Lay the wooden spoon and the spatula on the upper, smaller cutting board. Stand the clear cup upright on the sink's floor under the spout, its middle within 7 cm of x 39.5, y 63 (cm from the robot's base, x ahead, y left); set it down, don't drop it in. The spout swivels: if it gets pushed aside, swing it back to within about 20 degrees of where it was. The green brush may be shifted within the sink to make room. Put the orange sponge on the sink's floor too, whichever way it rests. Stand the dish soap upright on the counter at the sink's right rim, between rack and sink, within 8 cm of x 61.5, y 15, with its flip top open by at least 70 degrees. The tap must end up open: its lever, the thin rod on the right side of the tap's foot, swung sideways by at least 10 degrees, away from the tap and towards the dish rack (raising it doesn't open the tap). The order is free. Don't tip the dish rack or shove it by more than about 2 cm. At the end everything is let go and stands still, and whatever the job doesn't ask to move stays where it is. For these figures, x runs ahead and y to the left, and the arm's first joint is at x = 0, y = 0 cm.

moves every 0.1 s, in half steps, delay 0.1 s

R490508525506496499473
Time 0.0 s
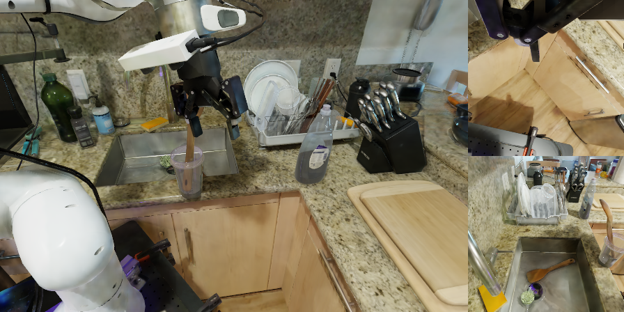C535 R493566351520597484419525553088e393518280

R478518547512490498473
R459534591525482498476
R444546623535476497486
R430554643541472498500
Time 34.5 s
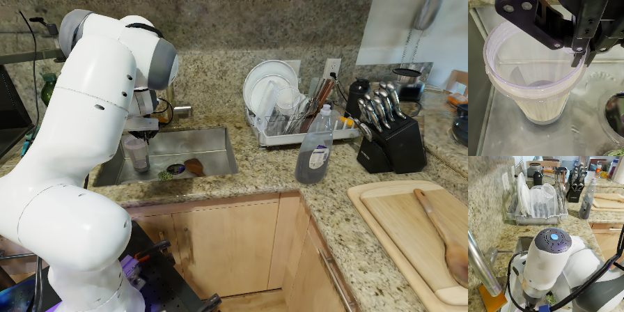C535 R401654490492598520402496481007e444533382

R508512503
R504506501
hold
hold
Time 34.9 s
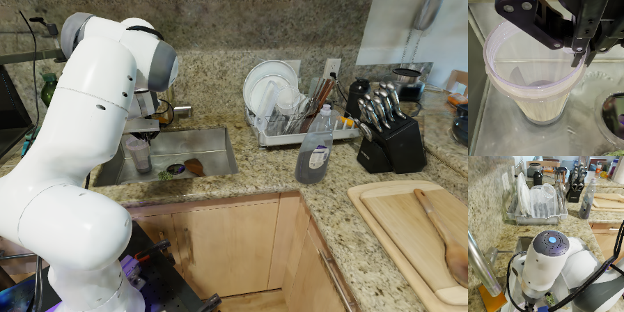C535 R402656491494598520402497482007e444534383

hold
hold
hold
R500500498500500500540
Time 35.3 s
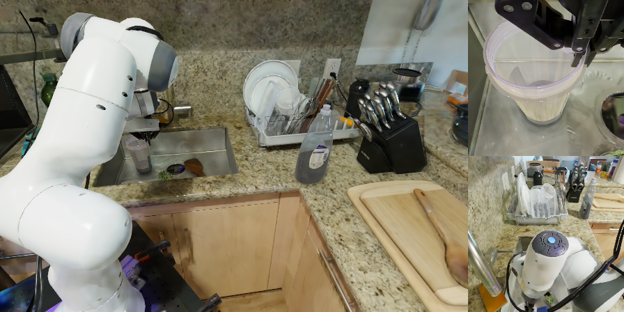C535 R402656491494598520402498482007e444534383

R500500498500500500540
R500500498500500500540
R500498498500500500535
R501472492500500500526
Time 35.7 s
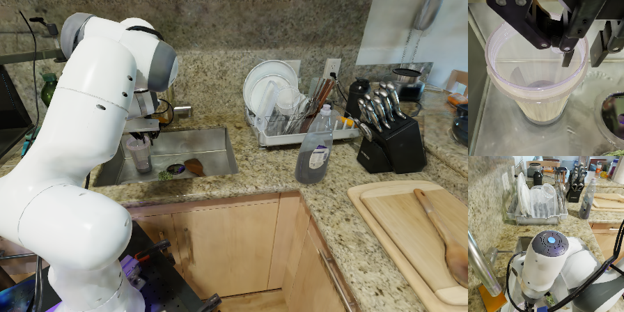C535 R402656491494598520402498482037e444534383

R502444486500500500516
R525416474496494499507
R545396461492488499500
R590416444488476498500
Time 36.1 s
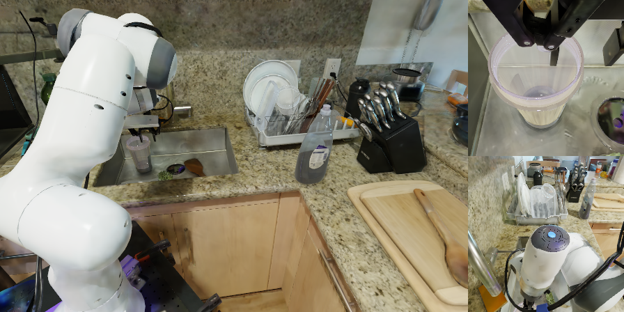C535 R403650491495598520402499482053e444532381

R624446433484466497500
R650496427482464497500
R658534426482464499500
R653562431484466499500
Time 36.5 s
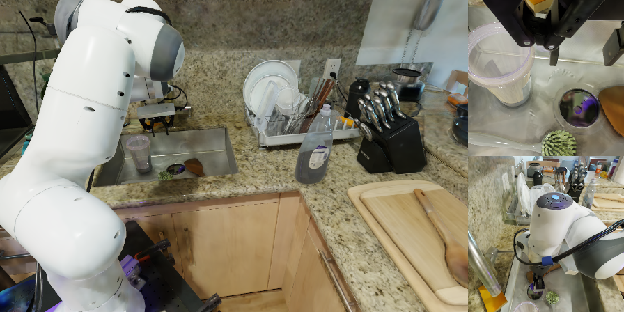C535 R422642486498599513405502470053e451526374

R644576436486466502500
R636584445488468502500
R633590455488468500500
R617584464490470498500
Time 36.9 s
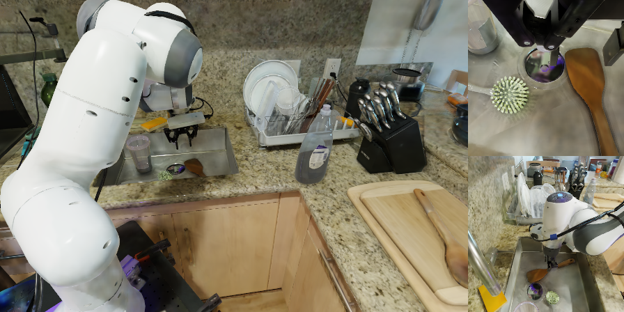C535 R447652477499600504409501458053e460528372

R601576474494472499500
R571554489496478501500
R547538499500482502500
R523520508502486502500
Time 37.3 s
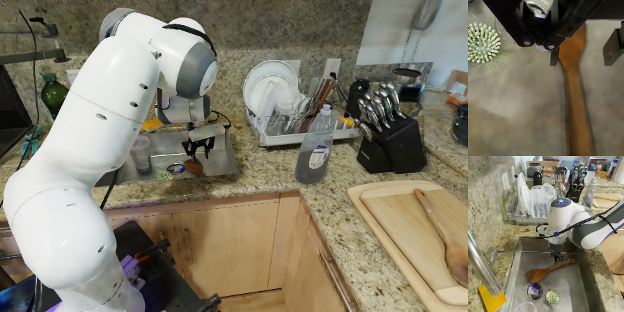C535 R463663471501600499414500449053e466532372

R507510509502490502500
R498504510503492505500
R499502508503492505500
R497502508501492504500
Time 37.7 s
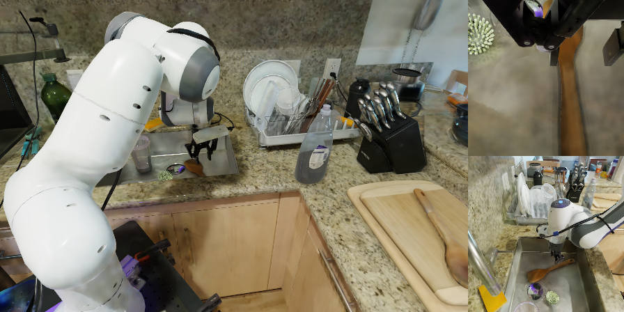C535 R465665471501600499415501447053e467534373

R497502508501492504500
R497502506501494504500
R495502503
R495502503
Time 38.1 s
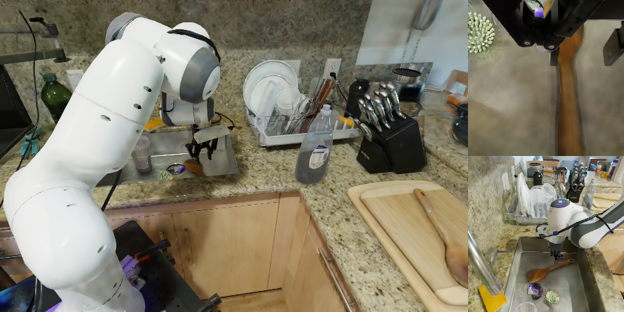C535 R466665472501600499417500444053e467534373

R496500501
R496500501
R496498501
R496498499
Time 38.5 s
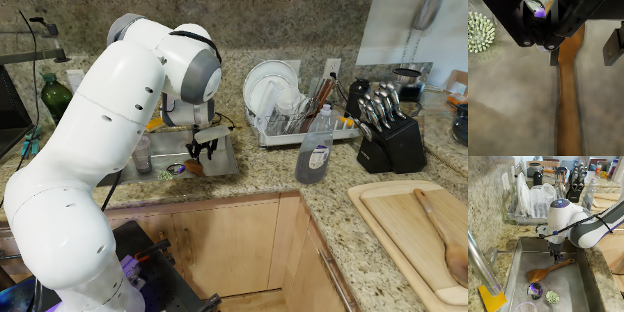C535 R465665472500600499417500444053e468535373

hold
hold
hold
hold
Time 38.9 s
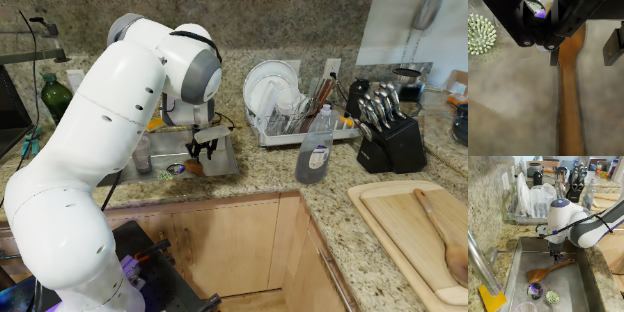C535 R465665472500600499417499444053e468535373

R498526502
R496554501
R495578503
R499596506500502498500
R503598509
R506594513501502492500
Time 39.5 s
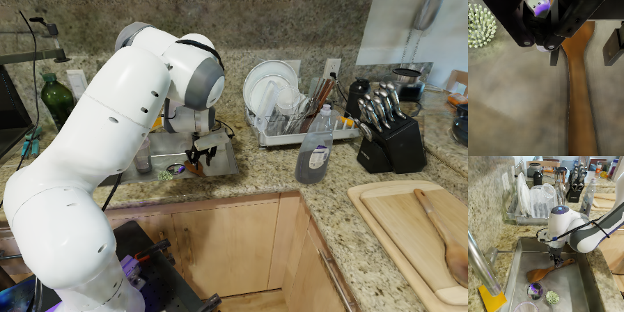C535 R463674471496600499417496445053e469539376

R508578515503502492500
R510566516504502490500
R510542514502502490500
R512524512502502490500
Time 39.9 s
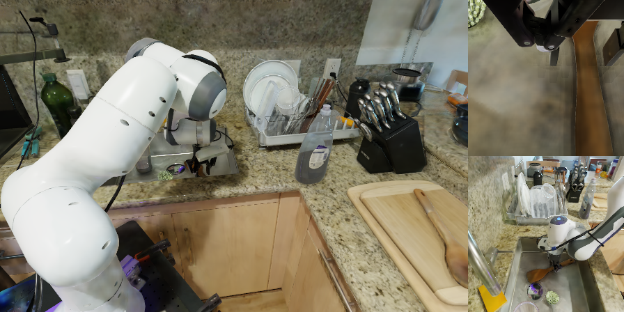C535 R463686471496600499417496444053e470546379

R510510512502504490500
R513504510502504490500
R511504508502504490500
R511504506502502490500
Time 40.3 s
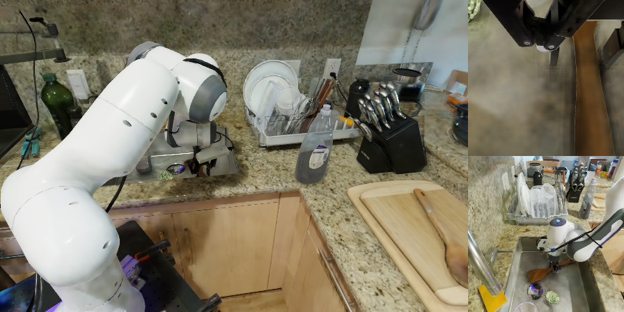C535 R463687472496600499417496444053e470548381

R507504505501502492500
R504502503
hold
hold
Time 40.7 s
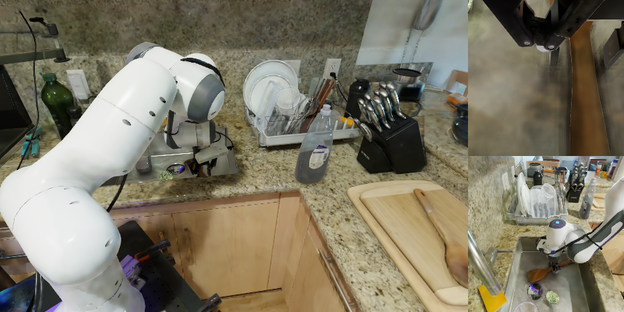C535 R464688472500600500417500445053e469548381

hold
hold
hold
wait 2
R500498498500500500460
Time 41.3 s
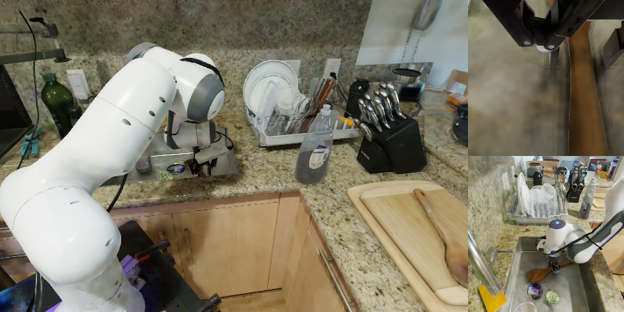C535 R464688473500600500416500445053e469548381

R500498498500500500460
R500498498500500500460
R500498498500500500460
R500498498500500500470
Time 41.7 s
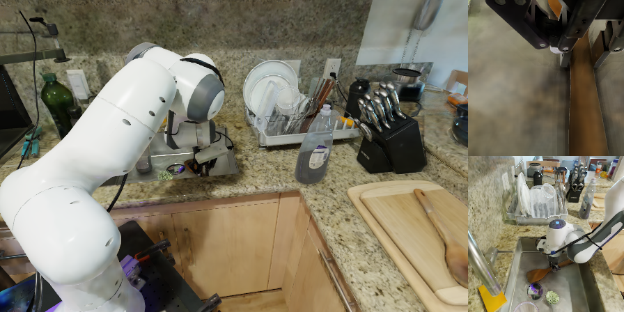C535 R464688473500600500416500445027e469548381

R500498498500500500475
R500498498500500500475
R500468498500500500475
R498440498
R498386498
R493342491
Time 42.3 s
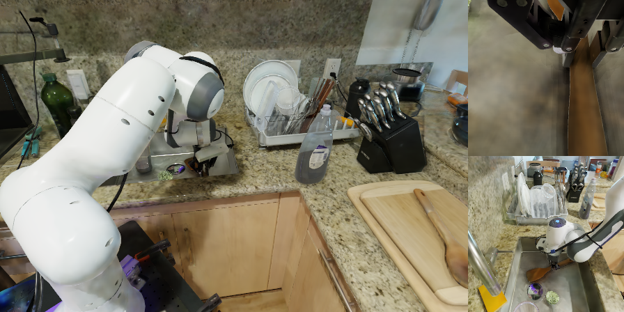C535 R465683475501600502416502445024e468544379

R493310479493500503490
R493294468491498503490
R511302441489500502490
R528316415489504502490
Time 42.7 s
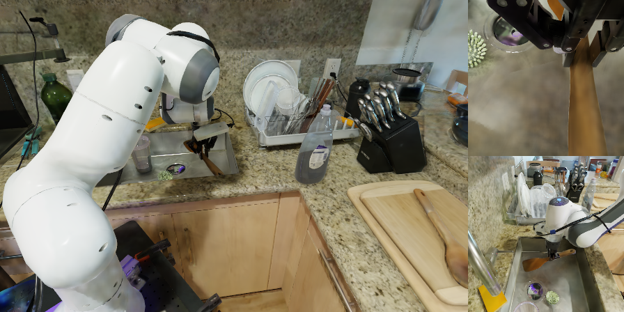C535 R465659477501600503415503447024e466533372

R555348383489508502490
R575374360489512502490
R590402340489514502490
R594420331491516503490
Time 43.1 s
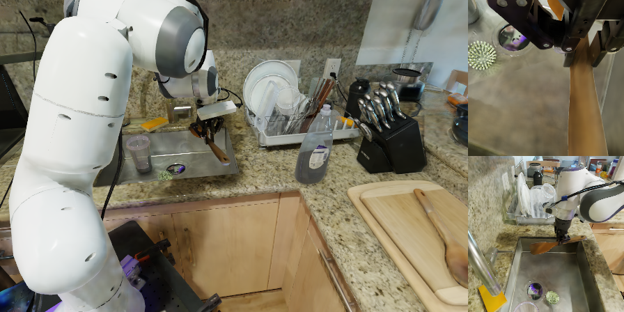C535 R476636465502600501412502453024e461518358

R592434328491514503490
R588442328493514503490
R586448330495512503490
R588454332497512504490
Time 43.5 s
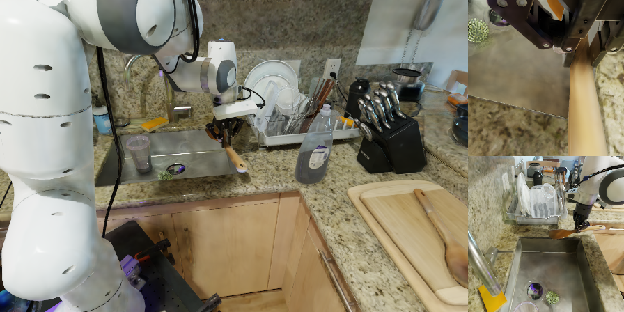C535 R493627443502600499407501463024e454508344

R589460334498510502490
R591464338500508502490
R588468342501508504490
R588472346503508505490
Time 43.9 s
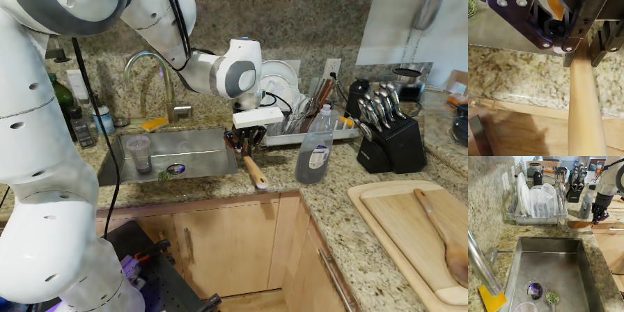C535 R511622418502600497404501470024e445503335

R589474350505508505490
R591478352505506505490
R595482361507506505490
R600486368507506507490
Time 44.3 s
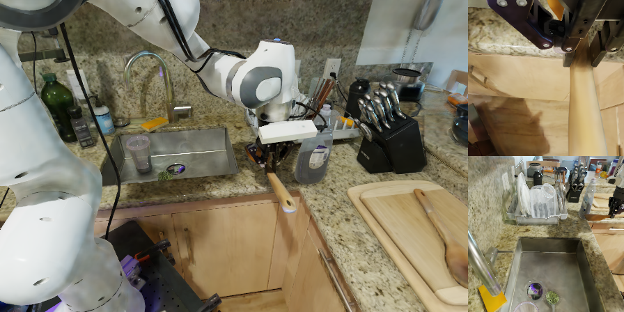C535 R528619394503600497403502477024e441501330

R610490380507508507490
R621492392507508507490
R640496411507508507490
R654504423507508507490
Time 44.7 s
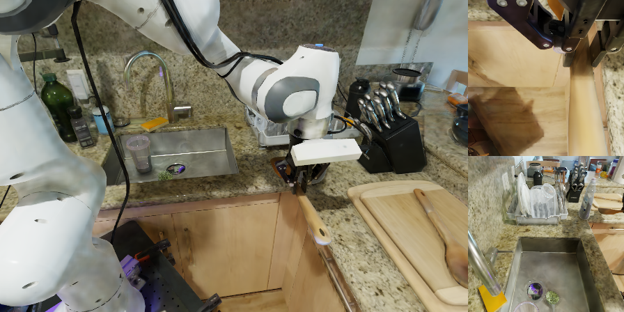C535 R545617372503600499401503485024e445501326

R671514442505510509490
R681522456503510509490
R691530484500510510490
R698534503500512510490
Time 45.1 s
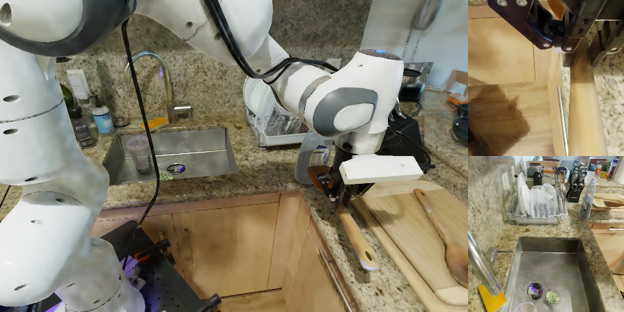C535 R568617360504600500400504494024e460506325

R697542520500514510490
R698546528500516510490
R673550530500514510490
R651552530501512508490
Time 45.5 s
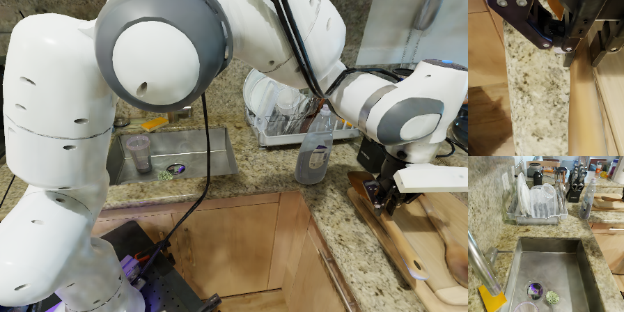C535 R594621359503600500400503501024e481518326

R623554530499510508490
R603552527499508506490
R577560525499506506490
R557568521499504506490
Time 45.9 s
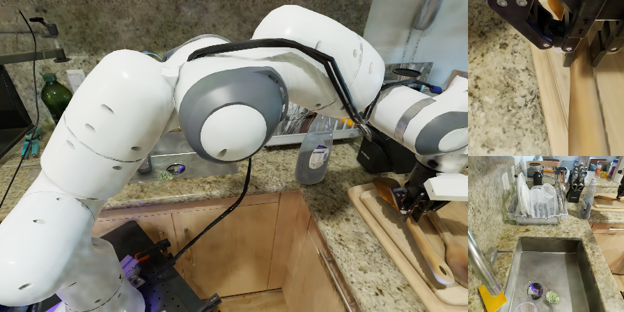C535 R611628360502600500400502507024e496534329

R536568518499502506490
R520564515499500506490
R510544514
R506524513
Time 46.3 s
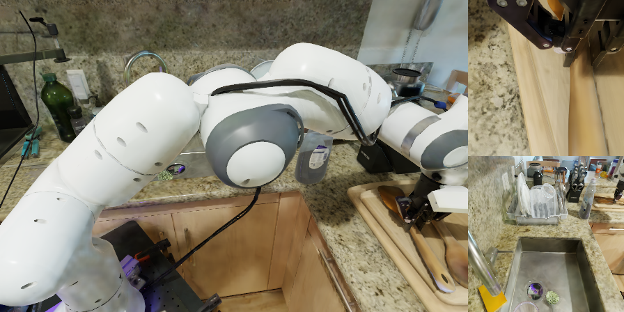C535 R616637361501600500400501509024e502544331

R504510513
R502504512
R500504512
R498506512
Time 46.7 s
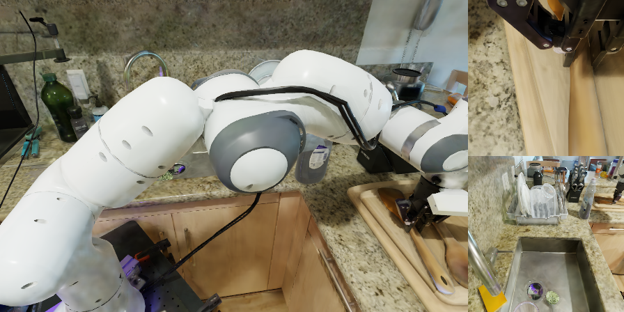C535 R617639361501600500400501509024e503546331

R496506510
R497506508
R499504504
hold
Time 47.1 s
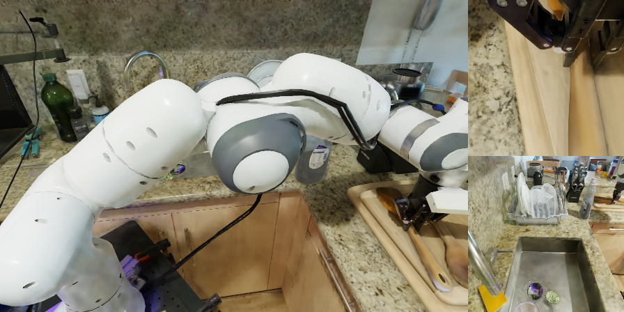C535 R617640363500600500400500508024e503548332

hold
hold
hold
hold
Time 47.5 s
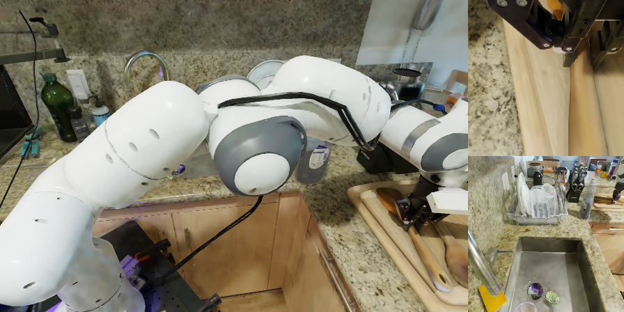C535 R617640363500600499400500508024e504549332

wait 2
R498498500502500500531
R498498500502500500531
R496498499502500500531
R498498500502500500523
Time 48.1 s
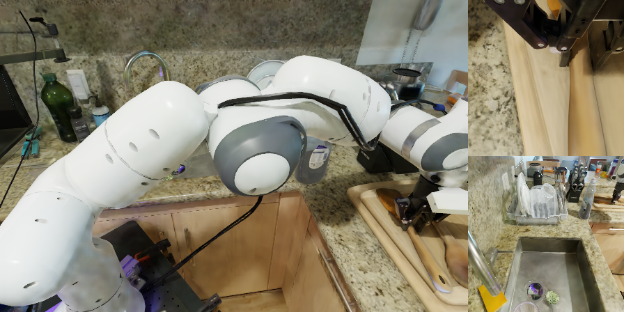C535 R617640363500600499400500508037e504548332

R496468501502500500513
R496438501
R485394518502522500500
R474360536504542501500
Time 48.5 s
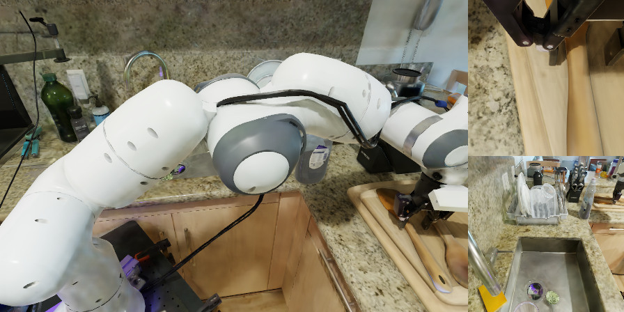C535 R618636363500600500400500509055e503547332

R461360556504564499500
R450372571504578499500
R443394576504584499500
R435412577502588500500
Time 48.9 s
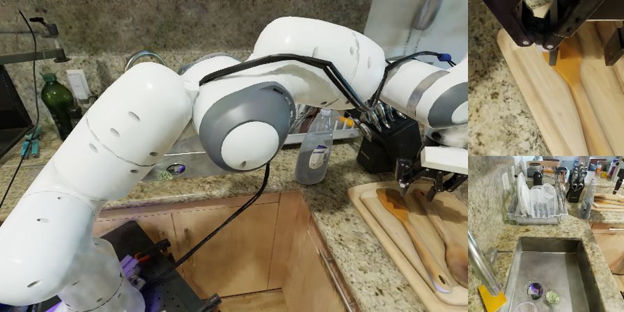C535 R614615371502600503408500539055e498539334

R431420576502590500500
R427420577502592500500
R424414583502592498500
R422410585500592498500
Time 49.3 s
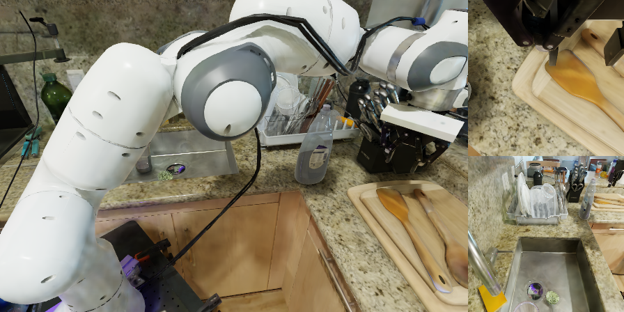C535 R607602385505600505434499575055e491532339

R417412588501592496500
R414414592501592496500
R411426589499592496500
R409434585499592496500
